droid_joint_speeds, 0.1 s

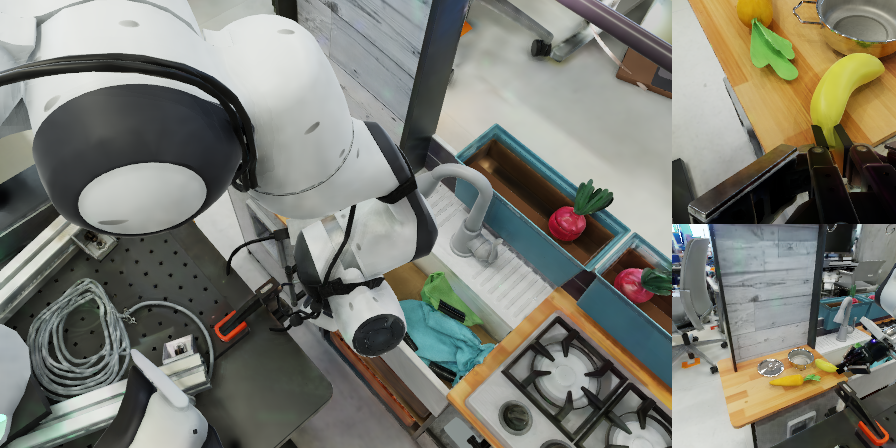R joints -20 61 -1 -108 85 129 14, 515 -30 18, 30 71 -63, 91 -41 -2, 12. Camera 248 -392 881, 30 37 -88, 78 -63 0

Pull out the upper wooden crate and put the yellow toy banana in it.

[0.00, 0.02, -0.33, 0.24, -0.76, -0.54, 0.85, 1.00]
